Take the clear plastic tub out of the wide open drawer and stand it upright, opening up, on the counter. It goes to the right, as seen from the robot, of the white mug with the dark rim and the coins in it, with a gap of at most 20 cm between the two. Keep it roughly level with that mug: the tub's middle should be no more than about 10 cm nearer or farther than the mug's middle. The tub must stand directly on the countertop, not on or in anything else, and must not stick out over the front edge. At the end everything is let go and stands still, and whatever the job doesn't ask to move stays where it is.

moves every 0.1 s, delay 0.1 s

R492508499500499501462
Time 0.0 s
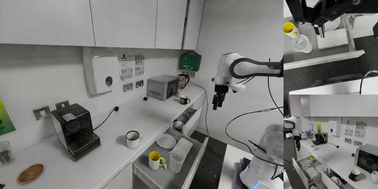C521 R626591415499599489423493437088e704531331

R485516497501498501462
R475526495501497502464
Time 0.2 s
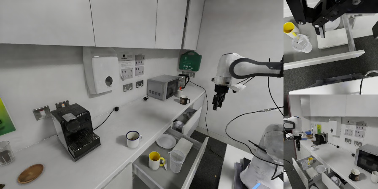C521 R626591415499599489423493436082e703531331

R467533493501496502474
R467532493500497502483
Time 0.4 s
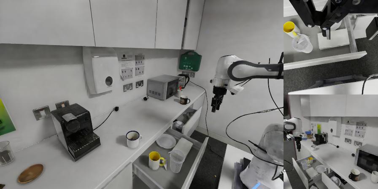C521 R623595415499599490425493435063e703530332

R466533493500498502492
R465534493500499503500
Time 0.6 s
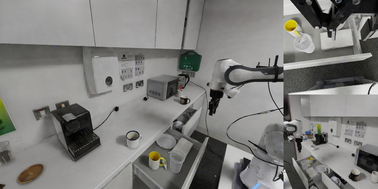C521 R618600414499599490426493433051e702529334

R463535493
R473526494
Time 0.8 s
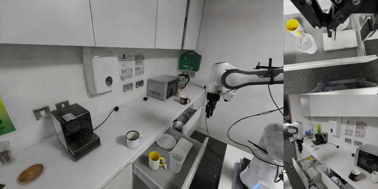C521 R613604413499599490427492432051e700528336

R472526494501500502500
R469527494
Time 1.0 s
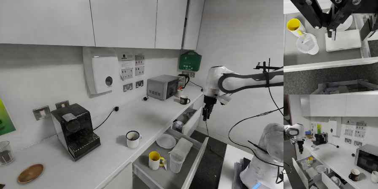C521 R610609412498599490428492431051e698527338

R465532492501499503500
R473525493
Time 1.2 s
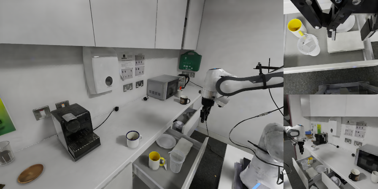C521 R606613412498600491429492430051e696526339

R472527493
R470528494500500502500
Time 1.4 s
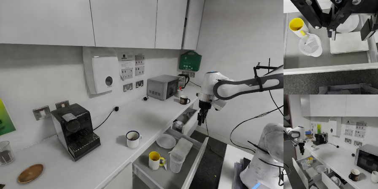C521 R602617411498600491430492429051e694525342

R465533493
R473526494
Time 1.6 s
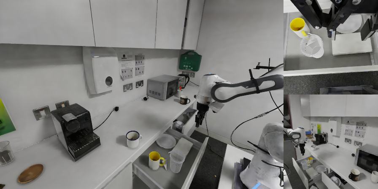C521 R597622410497600492431492428051e690523345

R472528493500500502500
R471530494
